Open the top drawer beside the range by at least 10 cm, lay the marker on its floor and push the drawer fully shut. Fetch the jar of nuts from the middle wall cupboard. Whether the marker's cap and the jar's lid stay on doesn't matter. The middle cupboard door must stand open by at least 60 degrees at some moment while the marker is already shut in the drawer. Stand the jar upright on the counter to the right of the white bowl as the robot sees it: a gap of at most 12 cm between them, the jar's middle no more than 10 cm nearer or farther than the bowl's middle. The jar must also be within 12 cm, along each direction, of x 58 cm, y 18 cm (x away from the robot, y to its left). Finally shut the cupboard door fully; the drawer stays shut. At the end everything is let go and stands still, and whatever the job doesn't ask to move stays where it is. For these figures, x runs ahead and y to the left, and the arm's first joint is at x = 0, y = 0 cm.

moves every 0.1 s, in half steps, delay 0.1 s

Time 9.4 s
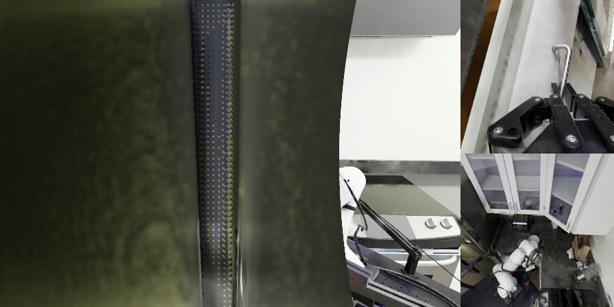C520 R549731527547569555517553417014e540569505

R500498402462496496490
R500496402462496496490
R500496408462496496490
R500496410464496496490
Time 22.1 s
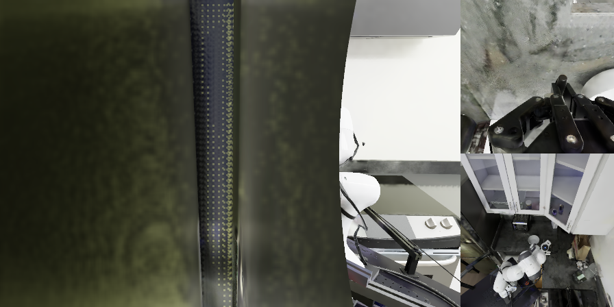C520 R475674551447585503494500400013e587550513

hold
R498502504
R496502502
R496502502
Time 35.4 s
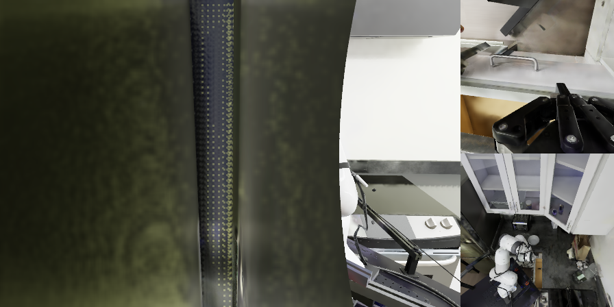C520 R526707509520597512402520502000e544540474

R506558528510506486500
R504542538512504488500
R502528540512504490500
R502516540512504490500
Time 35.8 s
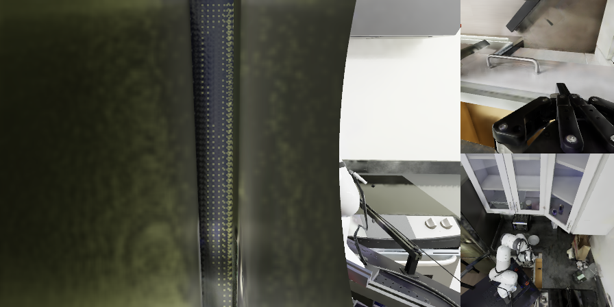C520 R526714513526595516403525505000e535548472

R502512542516502490500
R504510552518502488500
R506514574528502484500
R508520594536500482500
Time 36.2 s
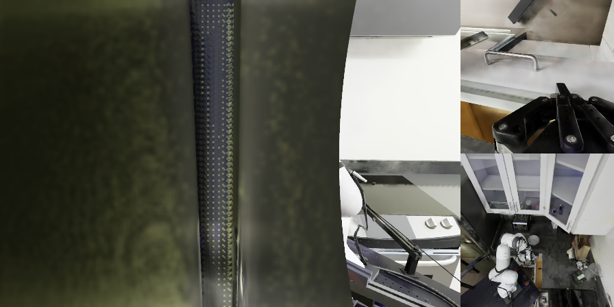C520 R526716518530592524405529508000e528554466

R508524612544498480500
R509530622548498478500
R509532626550496478500
R509532628550496476500
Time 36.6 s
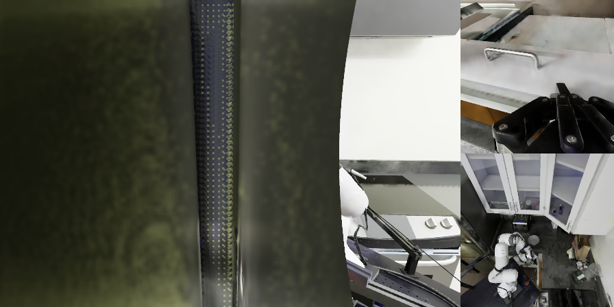C520 R527719529536584540407534513000e521564458

R507528616546496480500
R506522606540496482500
R504514588530496486500
R504508572522498490500
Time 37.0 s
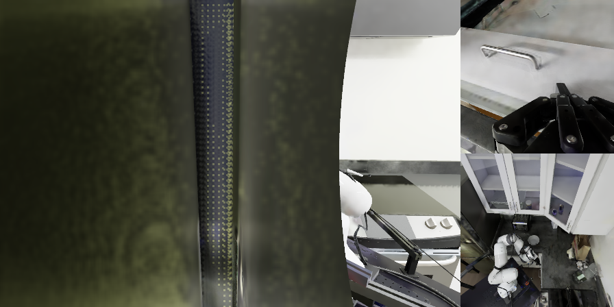C520 R528723542542572556409539518000e514578449

R504502562518500494500
R506498556514500494500
R506496550514500494500
R506496548514500496500
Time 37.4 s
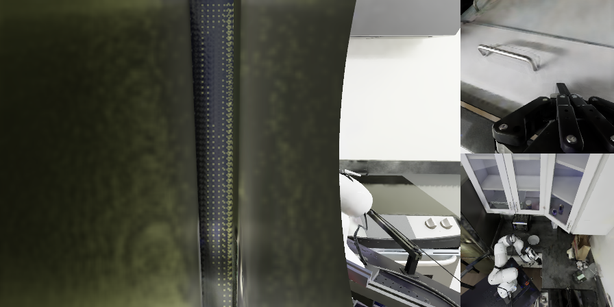C520 R528724548542568560410539519000e512586447

R506494544512502496500
R506492542510502496500
R506490542508502496500
R506490542506502496500
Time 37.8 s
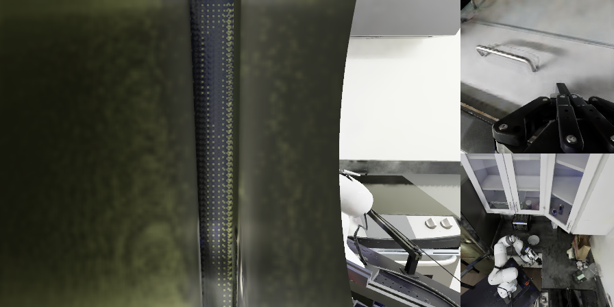C520 R528725548542566562410539519000e512587446

R506476514496504498500
R504464486486506500500
R506464486486506500500
R506442456474506502514
R512426426462508504500
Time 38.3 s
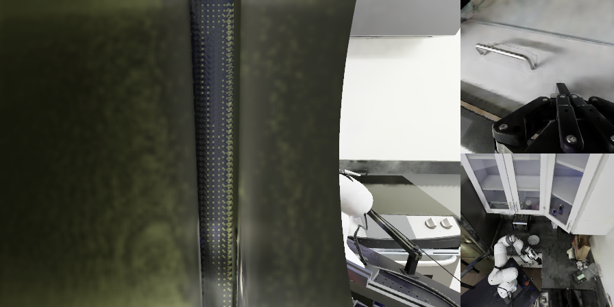C520 R526723547541568561409538519002e513582448

R514394410452508510510
R514366402446508514500
R516344402442508518510
R516376420452506514512
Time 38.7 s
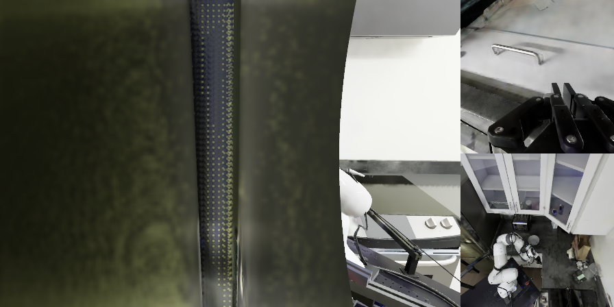C520 R526707539538580545408536515020e524559455

R514370418452504516509
R512374418452502516509
R512368416452500518509
R512398430462500514507
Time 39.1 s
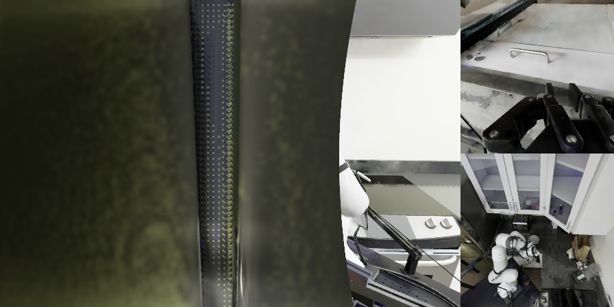C520 R526693533534588532406532511034e541541462

R512432442472500512500
R514464452480500506500
R514488460484500502500
R514496468488500500500
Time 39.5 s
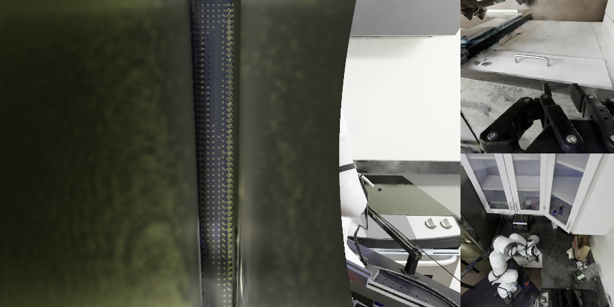C520 R526685529529592525404528509034e555531465

R512498474488500500500
R510494482490500500500
R506492490494498500500
R502492496
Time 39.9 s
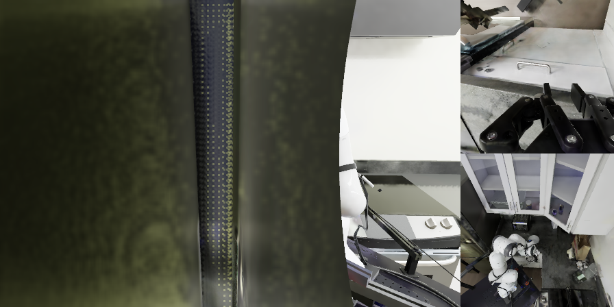C520 R527685526530593521405529507034e557530465

R500494498
hold
hold
hold
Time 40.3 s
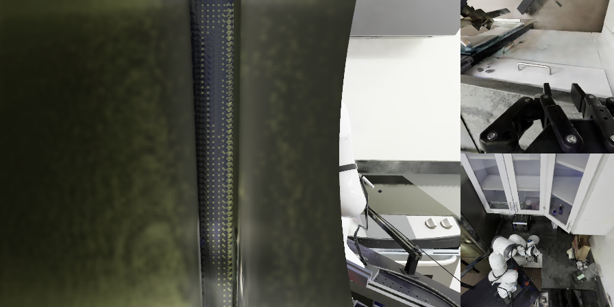C520 R527684526530593520404529507034e558530465

hold
hold
hold
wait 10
R496500502
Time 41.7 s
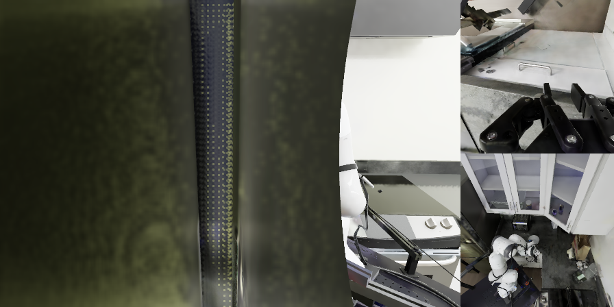C520 R527685526530593521405529506034e558530465

R496500502
R494498502e500500500
R484496500500498504500e502498500
R470490498496494506500e506496500
R450482494494490510500e512494500
R430474488490484514500e520492498
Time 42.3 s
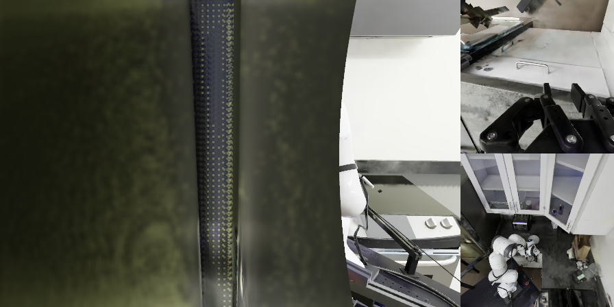C520 R524684526528593522404528504034e558530465

R414464484486478518500e528488498
R398450480484472524500e538484498
R386436479484468528500e548480498
R376422475484464530500e556478498
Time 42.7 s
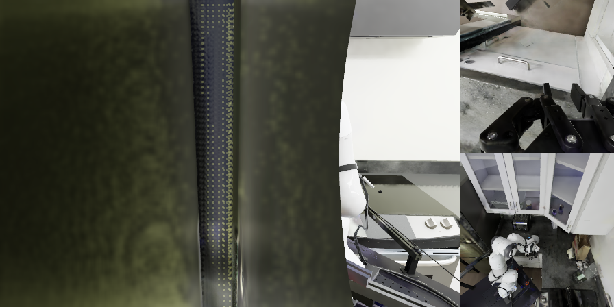C520 R510679525519596521403521491034e560529464

R368406471484460534500e560476496
R362392469486456536500e564476494
R358378465488452538500e566476492
R358364463492450540500e566478488
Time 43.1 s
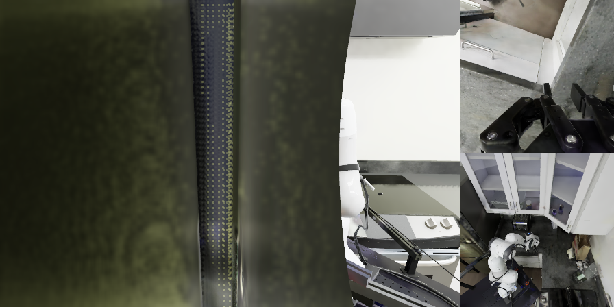C520 R485663519497599517406503466034e566526463

R360348461494446542500e568478484
R364336457498444544500e568480482
R370324453502444544500e570482478
R378314447508444546500e568484476
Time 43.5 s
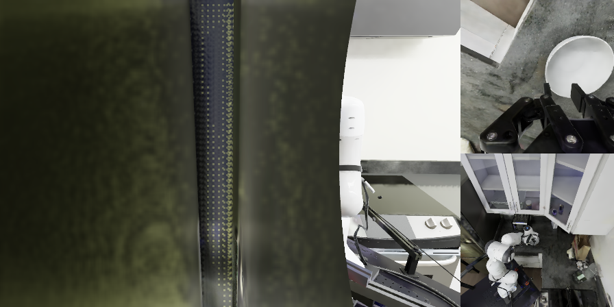C520 R465643513476596513418487445034e573524461

R388306442512442546500e568486474
R400300440516444546500e566488470
R412296438518444546500e564490468
R424296436522446544500e562492466
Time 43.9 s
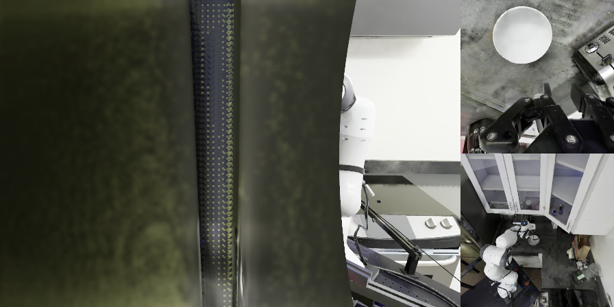C520 R447614503452588508442476423034e581522457

R436298434526448544500e560494466
R448304432528452542500e556496464
R460312432530456542500e554498464
R470322432530460540500e550500464
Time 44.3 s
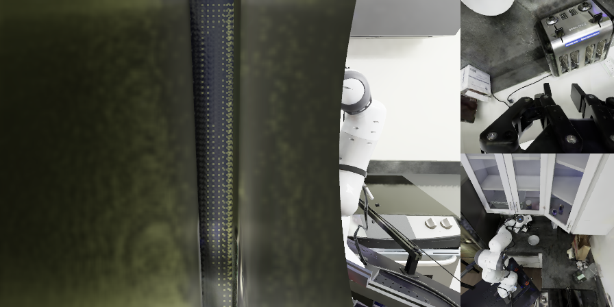C520 R436581489432573503473478406034e590521452

R480334436530464538500e546500464
R488346438530466536500e542502466
R494362444528470532500e538502468
R500378450526476530500e534504470
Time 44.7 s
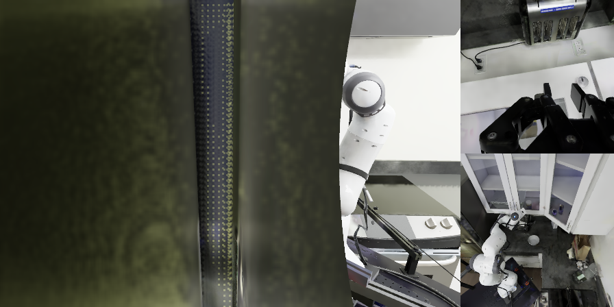C520 R433560478422562499491487401034e595521448

R502398460524480526500e528504474
R504418470520484522500e524504478
R504438480516490518500e518504482
R504458494512494514500e512502486
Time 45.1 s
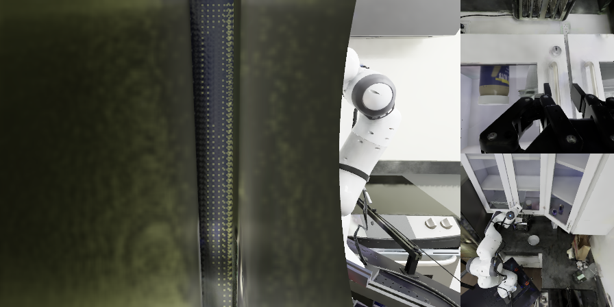C520 R432546470416554496503496400034e598522445

R504476506508498510500e508502490
R504488512504500508500
R502492516502502506500
R502494516502502506500
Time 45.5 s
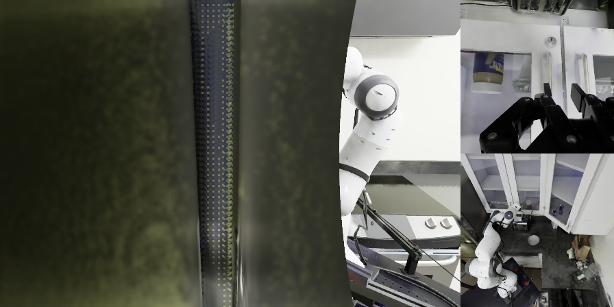C520 R433544469415553495505499400034e599522444

R502494516502502506500
R502494516502502506500
R504496514
R504498508
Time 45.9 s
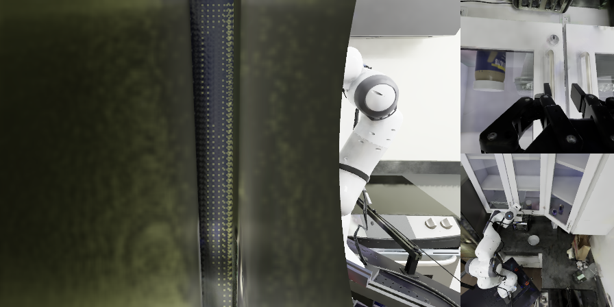C520 R432543470414551496504499400034e599522444

R504500502
R504502500
R504504498
R504504500
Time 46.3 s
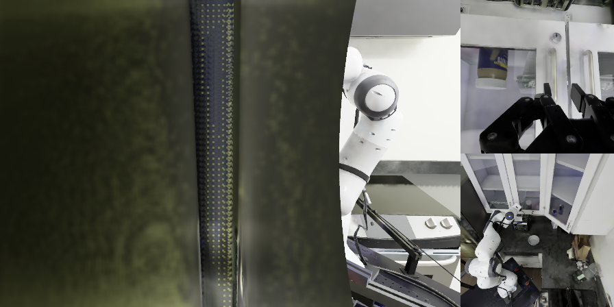C520 R432543471414550496504500400034e599522444

R504504500
R504502500
hold
hold
hold
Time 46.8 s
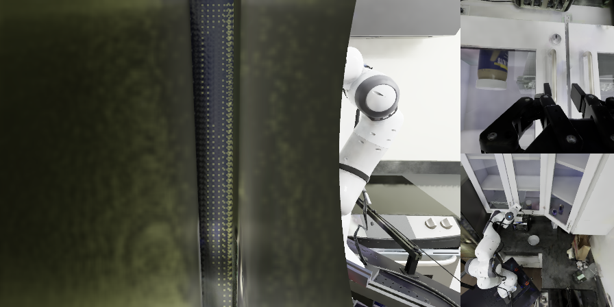C520 R433543471414550496504500400034e599522444

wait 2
R484510500
R468518498
R446530496
R426540494
R412544494
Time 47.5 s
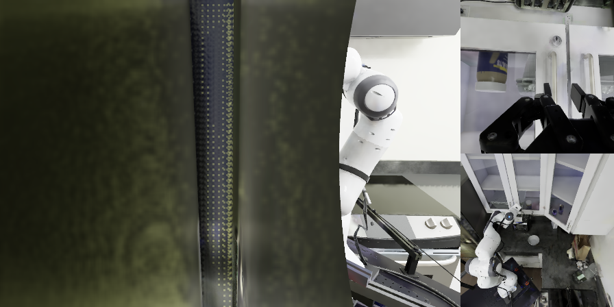C520 R430546470414551497503500400034e596522444

R402540496
R412526496
R426516498
R444504498
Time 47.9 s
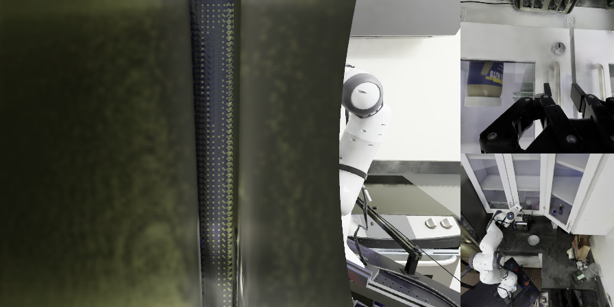C520 R421553470414551497503499400034e589521447

R460494498
R470490496500498502494
R474490496500498502494
R476494496502498500488
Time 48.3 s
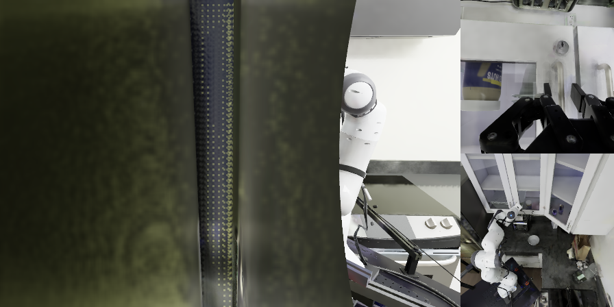C520 R419553470414551497503499400028e585521448

R476496496500498500493
R478498496500498500488
R482500498500498500493
R488500500500500500489
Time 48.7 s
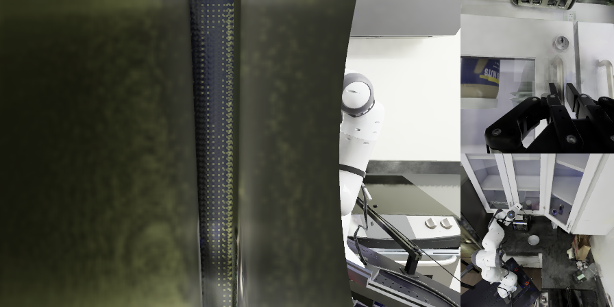C520 R416553469414550496504499400014e584522449

R494500500500500500494
R500500500500500500487
R502498500500500500490
R502498500500500500490
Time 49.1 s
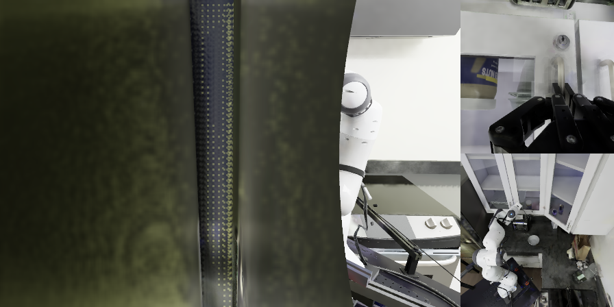C520 R416553469414550496504500400010e583522449

R502498500500500500490
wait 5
R510498502
R520498502
R540498504500496500490
R560500506
R590500510500492500490
R616500513500488498490
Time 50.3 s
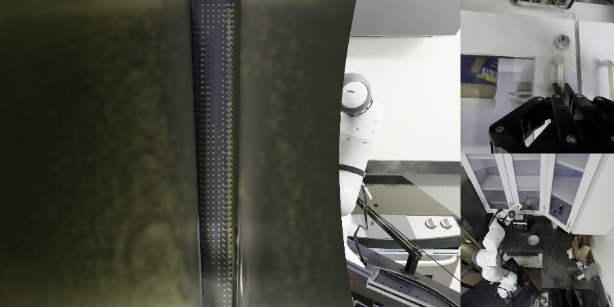C520 R417553469413550495506500400010e585521449

R614500515500490498490
R624500521498490498490
R630500529498492500490
R628500531498492500490
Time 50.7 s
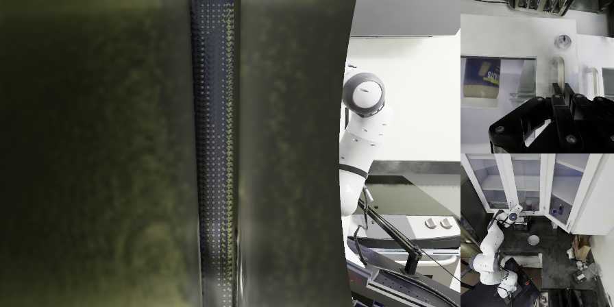C520 R428553470415551490512500401010e595521448

R630500539498492502490
R632500545498490502490
R624500547498492502490
R624500555498492502490
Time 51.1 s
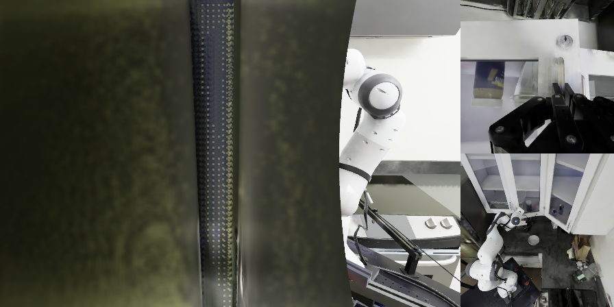C520 R442553474416552485518500402010e606523447

R620498561498492504490
R612498562498492504490
R610498568498492504490
R606498574498494506490
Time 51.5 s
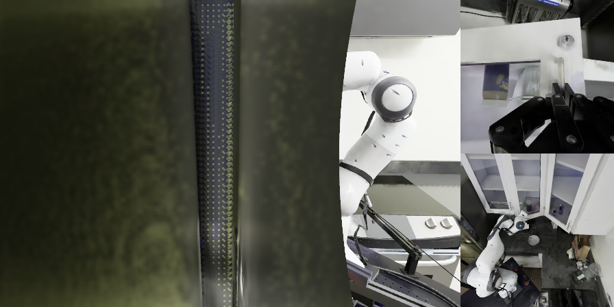C520 R455553480417552479524499403010e616525446

R598500572498494504490
R596500580500494504490
R594500586502494504490
R588500584502496504490
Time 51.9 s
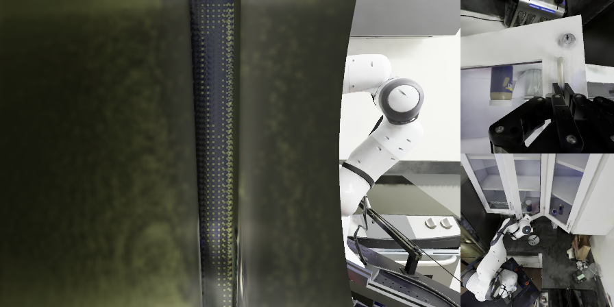C520 R468553489419551473530498405010e624528447

R584500590502496504490
R580500592502494504490
R570500588502494502490
R564500590502492502490
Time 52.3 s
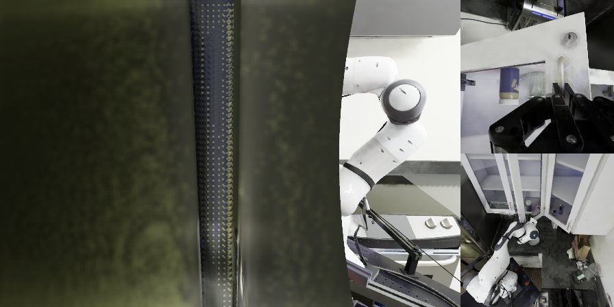C520 R478553499419550470534498406010e627529448

R558500590502492500490
R552500584502490500490
R546500586502488500490
R542500588502488500490
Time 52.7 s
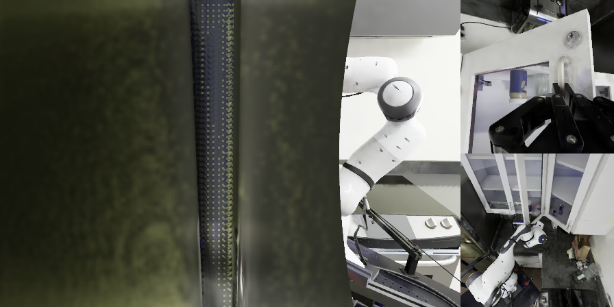C520 R486553511420550468537499407010e626529451

R538500582500488500490
R530500578500488500490
R524500568500488500490
R518500556502488500490
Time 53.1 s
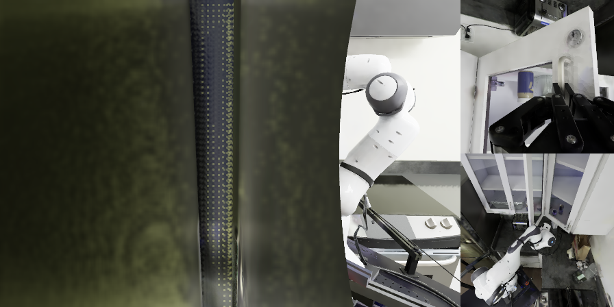C520 R491553524421550465540499408010e622527455

R514500544502488500490
R508500530500490500490
R506500522500492500490
R506500518500492500490
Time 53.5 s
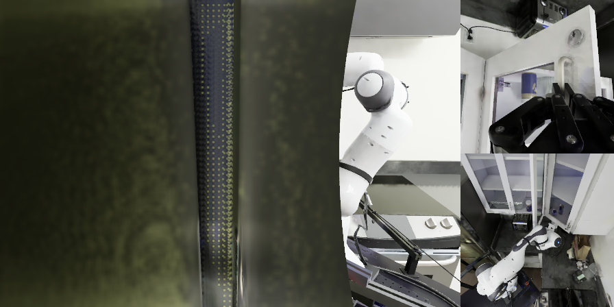C520 R493553530422551463543499410010e617526459

R506500516500492500490
R506500516500492502490
R506500516500492502490
R506500516498492502490
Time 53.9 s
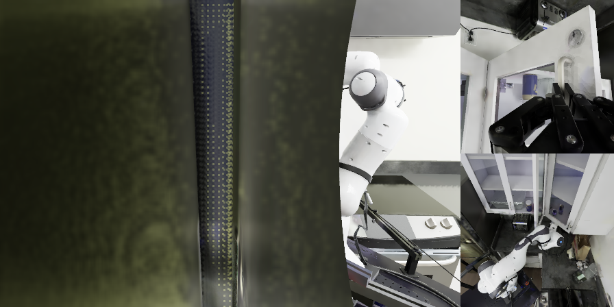C520 R494553533423552462544500410010e614525461

R504500512498494502490
R504498506498494504490
R502498500498494504490
R502498494498494504490
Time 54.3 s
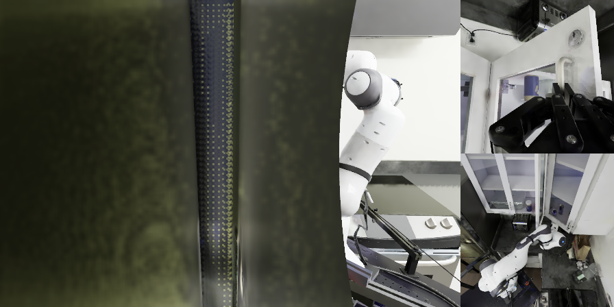C520 R494553536424553462545500411010e612524462

R502498492496494504490
R500498492496494504490
R500498490496494504490
R500498490498496504490
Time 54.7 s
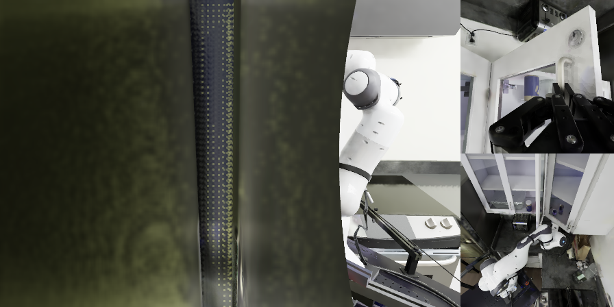C520 R494553536424552461545500411010e612524462

R500498490
R500500490
R500500490
R500500490
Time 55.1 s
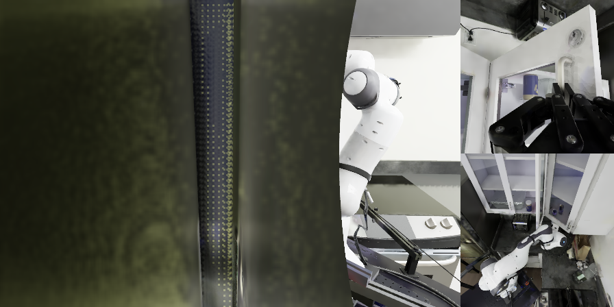C520 R494553536424551460546500411010e611524462

R500500492
R502500492
R502500494
R502500494
R500500498
R500500504
R500500504500502498514
R500500504500502498512
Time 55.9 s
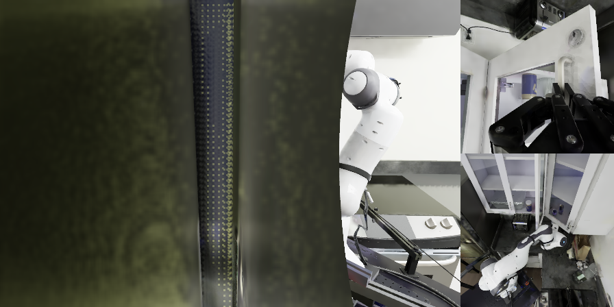C520 R494553535424551460547500412010e611524462

R500500504500502498512
R502498508
R502496508
R502496510
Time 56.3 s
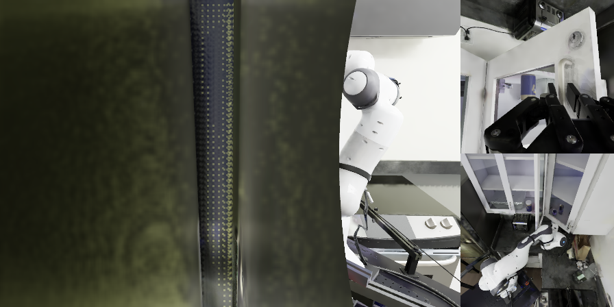C520 R494553535424551459547499412022e611524462

R502496510
R502496510
R502496510
R502496508
R500496508
R518498512
R534500516
